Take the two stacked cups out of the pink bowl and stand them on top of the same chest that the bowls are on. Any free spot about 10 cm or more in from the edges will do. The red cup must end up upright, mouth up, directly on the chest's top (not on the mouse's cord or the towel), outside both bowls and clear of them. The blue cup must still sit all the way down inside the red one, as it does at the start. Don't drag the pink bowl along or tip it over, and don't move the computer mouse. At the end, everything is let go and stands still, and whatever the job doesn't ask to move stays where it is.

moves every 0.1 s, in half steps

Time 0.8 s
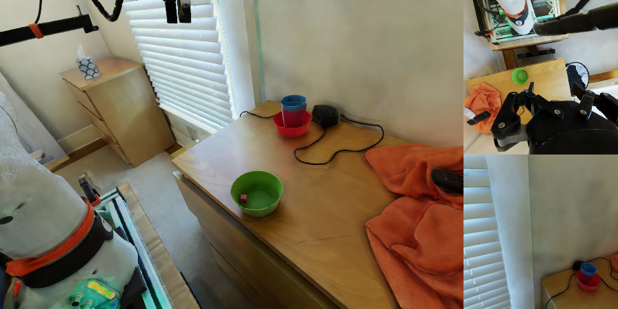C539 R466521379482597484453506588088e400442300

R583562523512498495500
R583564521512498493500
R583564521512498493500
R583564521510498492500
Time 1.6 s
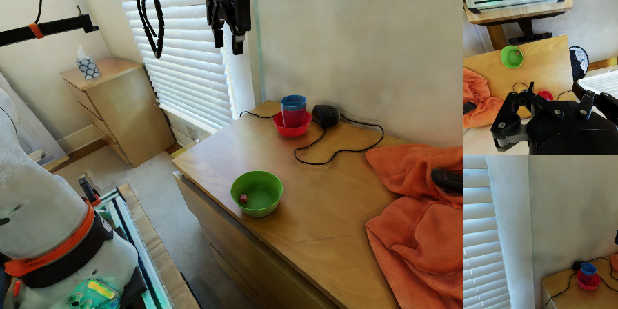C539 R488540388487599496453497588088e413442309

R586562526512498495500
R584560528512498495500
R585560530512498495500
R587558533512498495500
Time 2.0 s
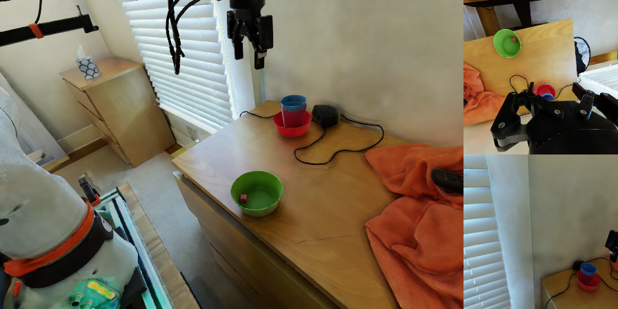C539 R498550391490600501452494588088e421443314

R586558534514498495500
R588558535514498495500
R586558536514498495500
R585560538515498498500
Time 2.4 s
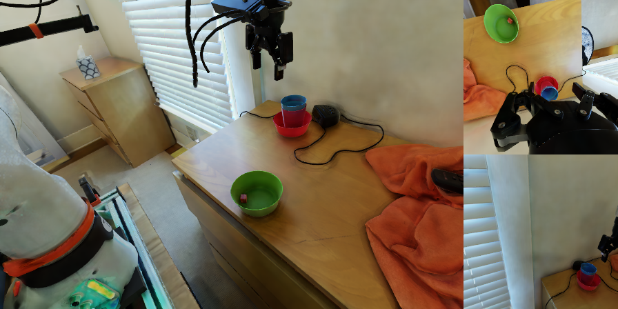C539 R509560395494600506452492587088e430445319

R583560540513500499500
R585562538510500501500
R581560537506500501500
R566546531
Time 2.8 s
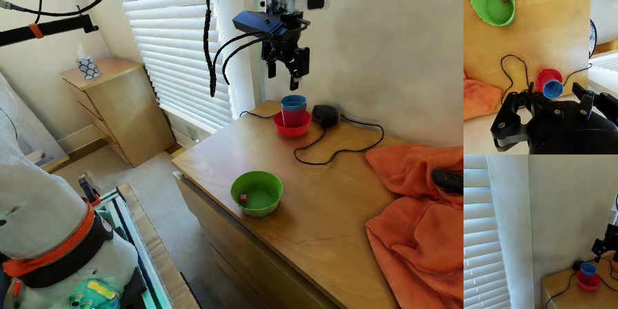C539 R519569399494599509452490587088e439449325

R559540529
R551532526
R546528520
R543524517
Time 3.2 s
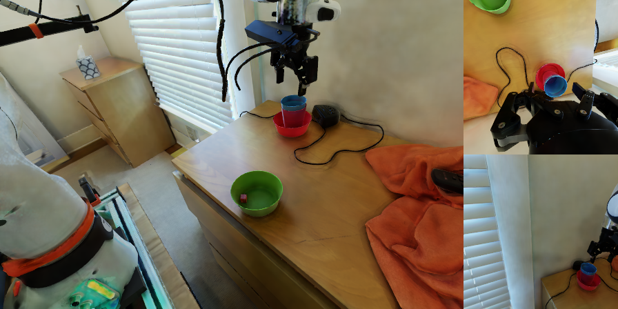C539 R524575402493599509452489587088e446453329

R540520514
R536516511
R532514510
R531512508
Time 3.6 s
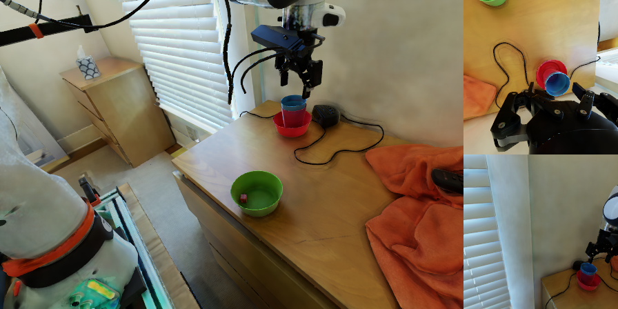C539 R527578403493599509453489587088e449455331

R529512507
R529512507
R525508506
R522504504
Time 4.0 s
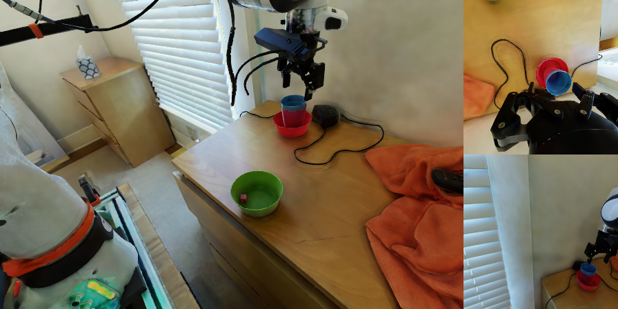C539 R528579404493599509453488587088e451457332

R520500503
R518498501
R516496500
R515496500
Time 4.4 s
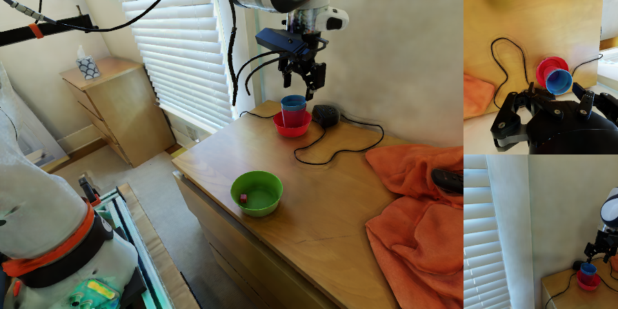C539 R529579404493599510452488587088e451457332

R513498499
R508500500
R504502501
hold
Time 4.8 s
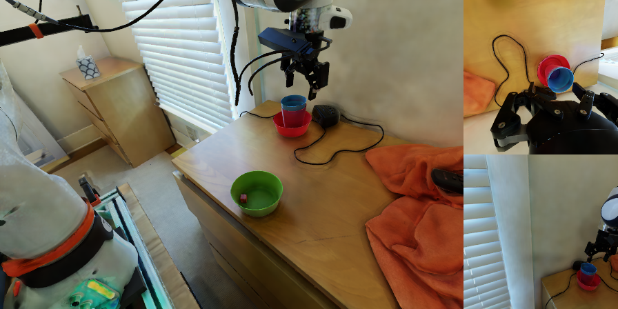C539 R531579404494599510452488587088e452458332

hold
hold
hold
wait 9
R501518502500500500487
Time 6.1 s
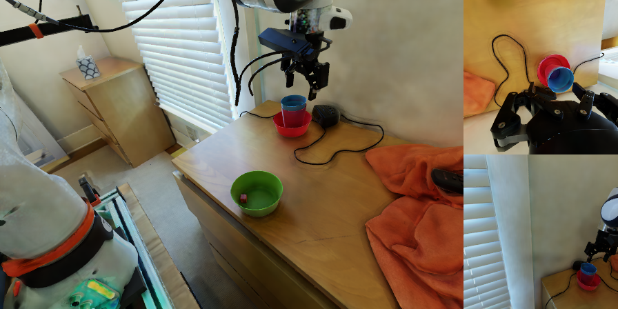C539 R531580404494599510452488587087e452458332

R507538504500500500487
R507556504500500500479
R505562503500500500488
R505560503500498500489
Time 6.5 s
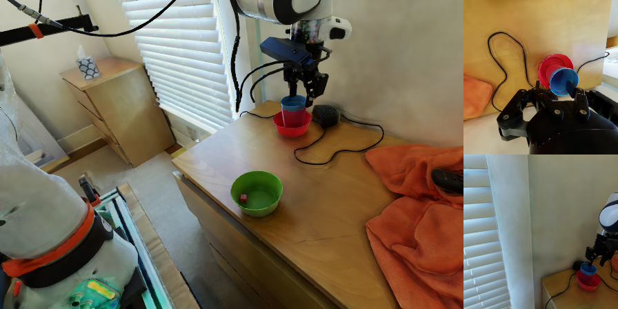C539 R531586404494599510452488587064e454460334

R503546503
R503534503500498500489
R503526503500500500489
R503522503500500500493
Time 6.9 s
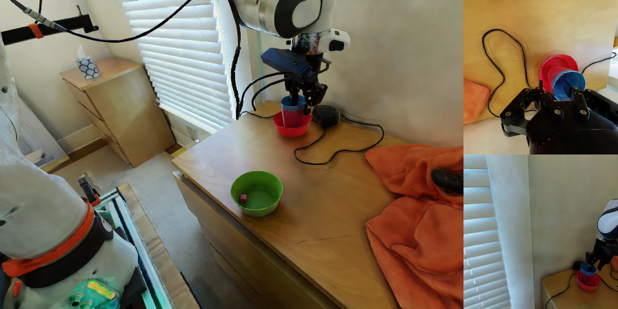C539 R532591404494599510452488587052e457462335

R503522503
R503518503
R501518502500500500493
R503518503500500500493
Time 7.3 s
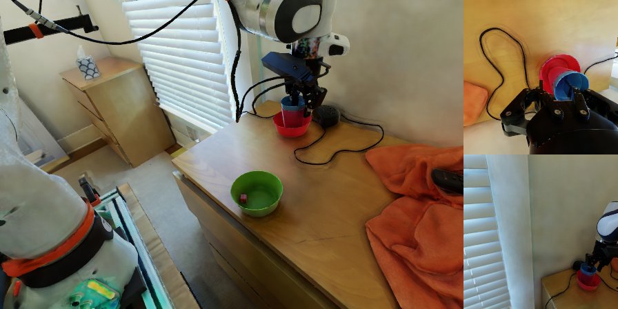C539 R532593404494599510452488587049e458463336

R501514502500498500489
R501512502500498500493
R501508502500498500460
R503506503500500500460
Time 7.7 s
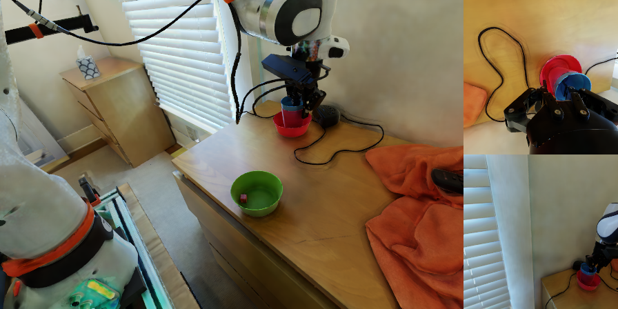C539 R532594404494599510452488587031e458464336

R503504503500500500464
R503504503500500500473
R501504502500500500483
R501504502500500500493
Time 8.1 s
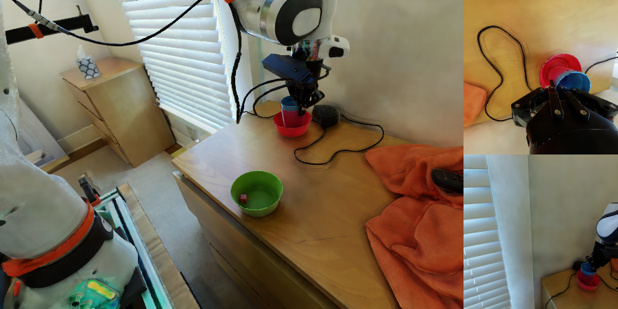C539 R532594404494599510452488587006e458464336

R500506500500500500494
R500504500500500500494
R500504500500500500494
R500504500
R500478500
R500450500
R492408498
R483370494
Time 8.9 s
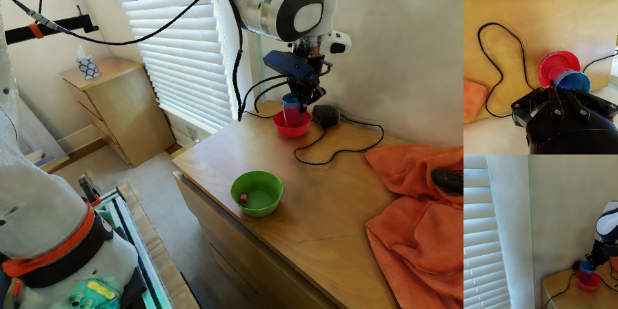C539 R533591406495599511451488586006e457463336

R478380488
R477406486
R475444483
R476472481
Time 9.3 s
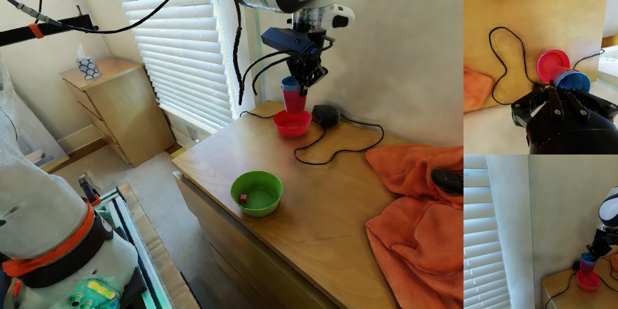C539 R533579406495599512450488586006e453459333

R476486481
R478486482
R481484485
R486482488
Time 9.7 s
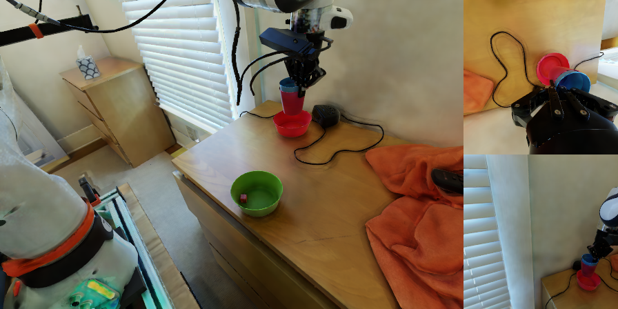C539 R531579405494599511451488586006e452458332

R492484492
R495490495
R499498498
hold
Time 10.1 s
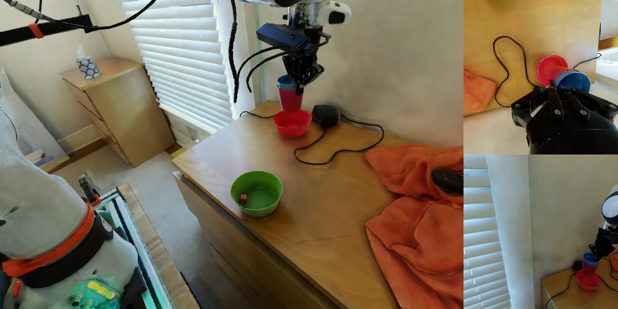C539 R530577404494599510452488587006e450456331

R504506501
R506506501
R506504501
R508504502
R505504503
R505504503
R505504503
R505504503
R505504503
R505502503
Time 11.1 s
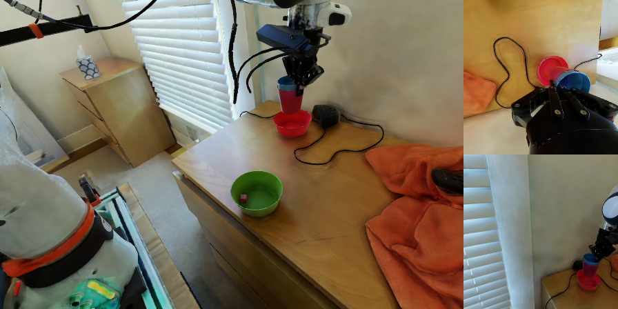C539 R530577403493599510452488587006e451456331

R505502505
R507500506
R507500506
R505500505
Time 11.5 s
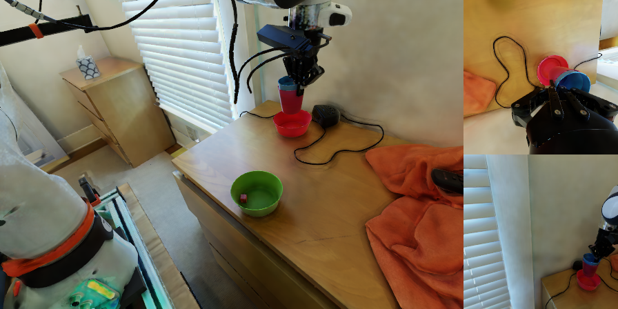C539 R530578404494599510452488587006e451457331

hold
hold
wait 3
R472498489
R443498479
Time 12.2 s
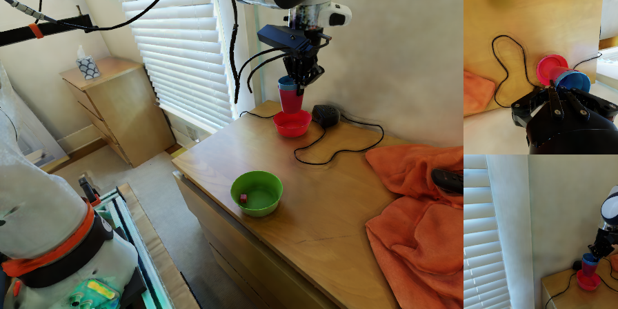C539 R530578405494599511452488587006e451457332

R443498479
R421494469
R407488462
R407486460
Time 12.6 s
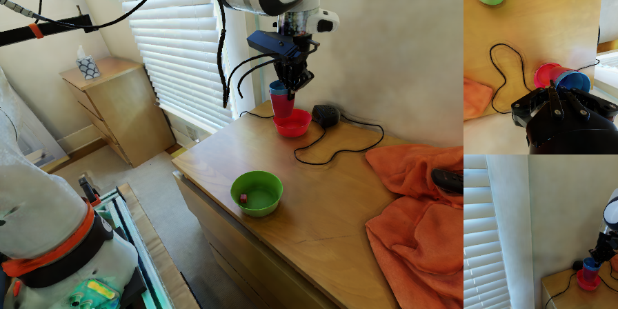C539 R522580403493599510450488586006e447454330

R397484457
R390484455
R399484458
R395498457
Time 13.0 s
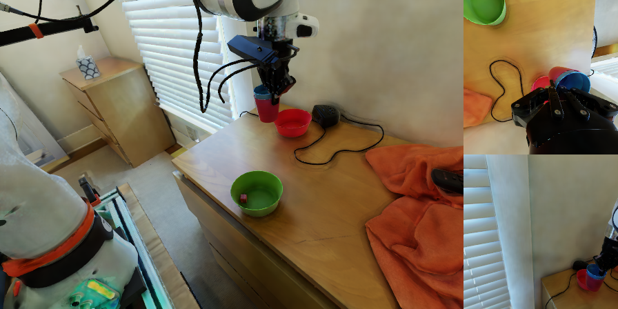C539 R511579399493599510450488586006e440450327

R395510457
R407514460
R426530465
R445538472
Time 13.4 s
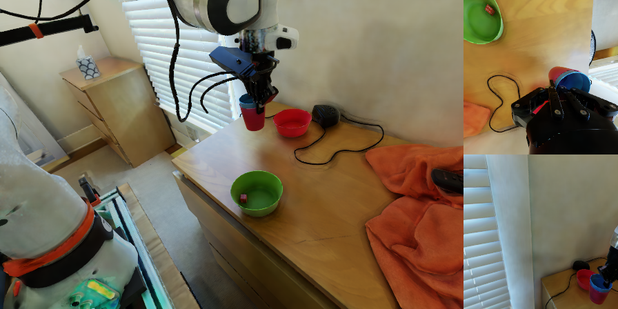C539 R500583396493599510450488586006e436448325

R458542477
R468542481
R474532487
R481528493
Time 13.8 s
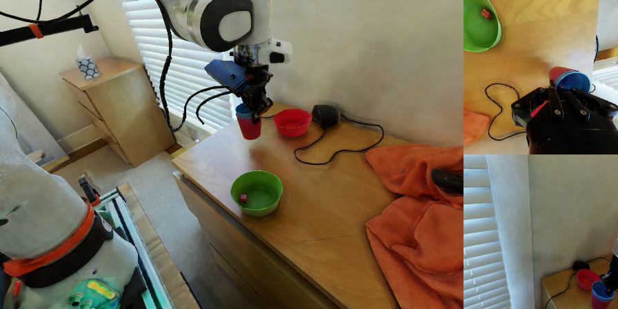C539 R497589394494599510450489586006e436448325

R485526496
R486524497
R486524497
R486522497
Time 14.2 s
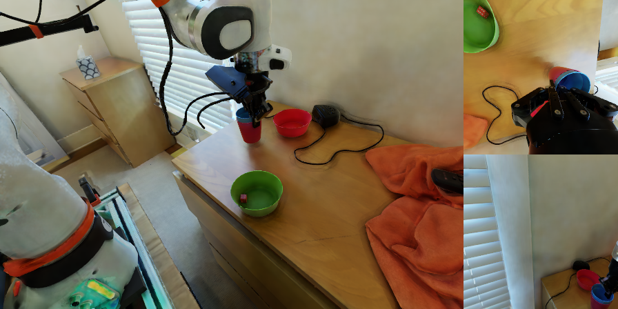C539 R497592394494599510450488586006e438449327

R486518497
R486516497
R487516495
R487512495
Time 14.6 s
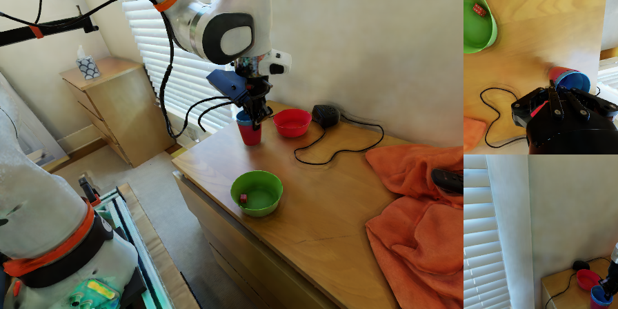C539 R497595394494599510451488586006e439450328

R487508495
R487504495
R487502495
R487502495
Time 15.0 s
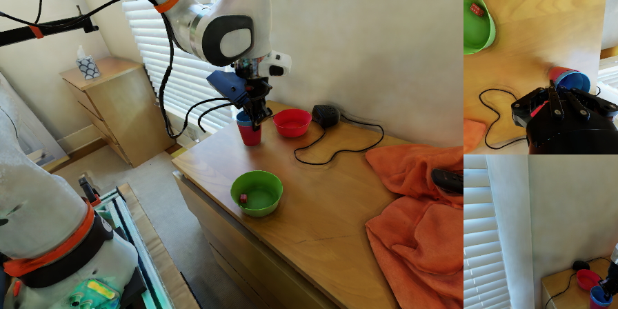C539 R497595394494599511452488587006e440450328

R489502493
R489502493
R490502491
R490502491
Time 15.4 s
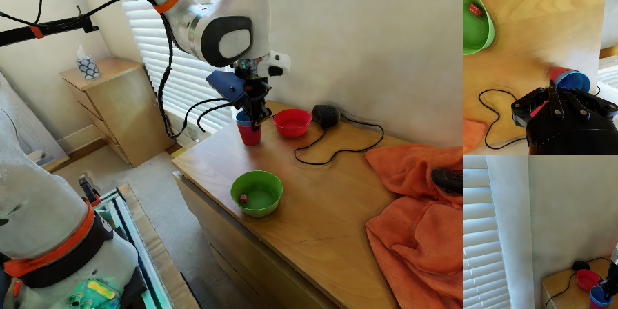C539 R496595394494599511452488587006e440450328

R490502491500498502539
R492500492500498502539
R492494492498498501536
R497486495500498500527
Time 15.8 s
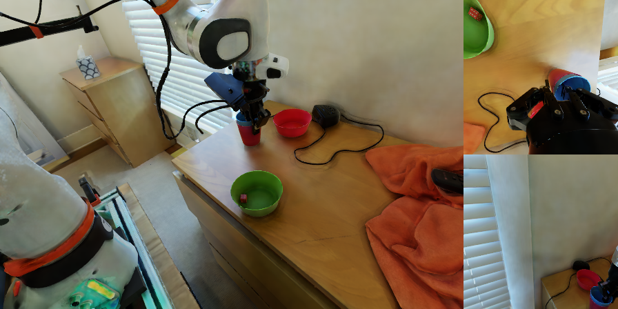C539 R495596394493599511452488587031e439450328

R503448497500498498518
R505412495500500498509
R503366495500500500540
R502334492498500500540
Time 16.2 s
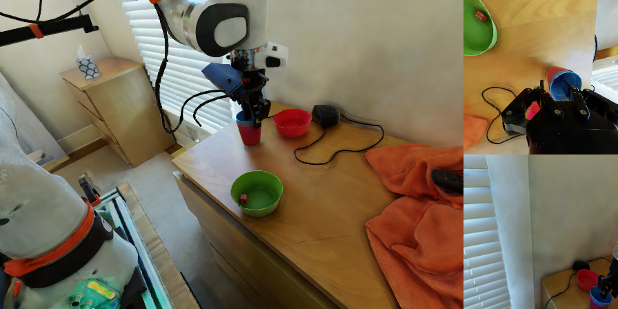C539 R495587394494599511451487586052e435447325

R502362490498500500540
R502404490498502500532
R501452488498504501522
R502484486495504503513
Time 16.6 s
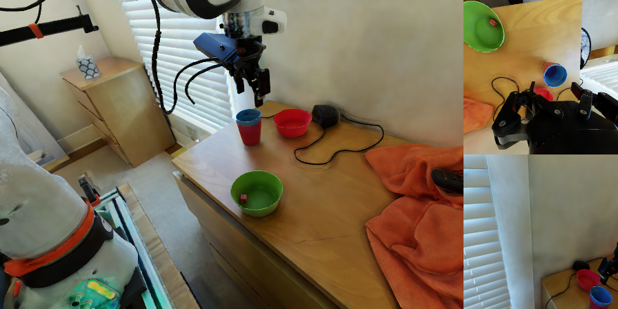C539 R495573395495599512450487586086e426444318

R502496486495504503500
R503496488495504503500
R504496491
R505494495
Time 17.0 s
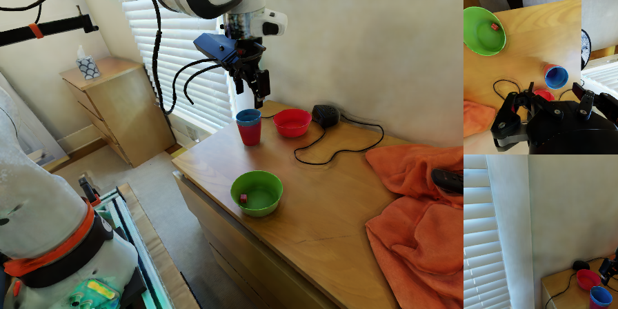C539 R494574393494599511452487587088e426444318

R507494498
R506492500
R506494501
R504496501
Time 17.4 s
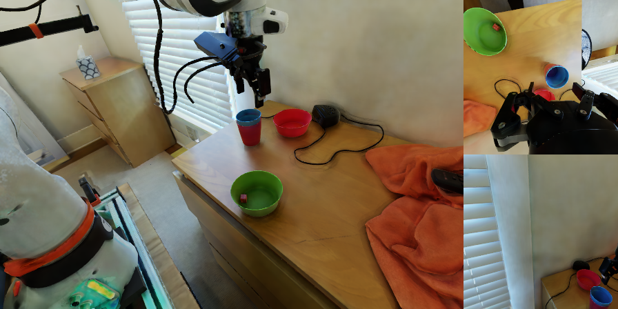C539 R495573393494599510452488587088e426444318

hold
hold
hold
hold
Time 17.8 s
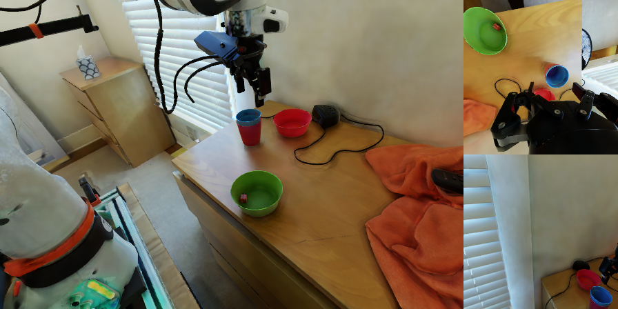C539 R495573393494599510452488587088e426444318

hold
hold
hold
hold
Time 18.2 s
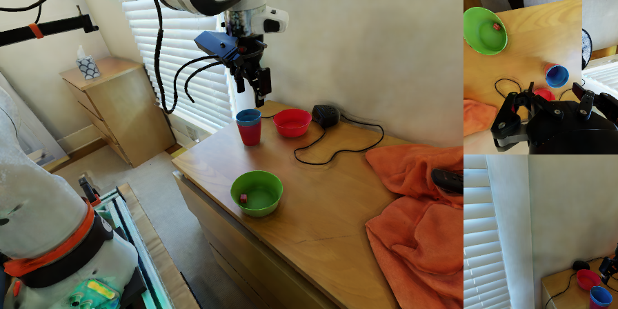C539 R495573393494599510452488587088e426444318

hold
hold
hold
hold
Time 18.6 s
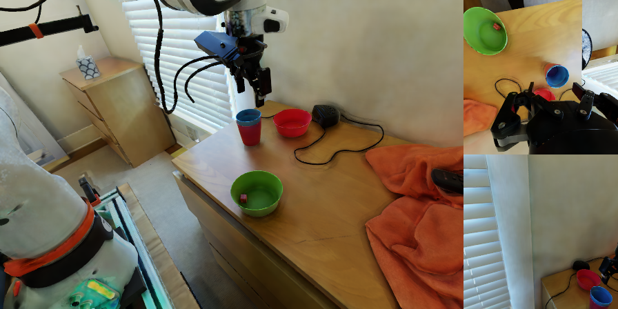C539 R495573393494599510452488587088e426444318

done
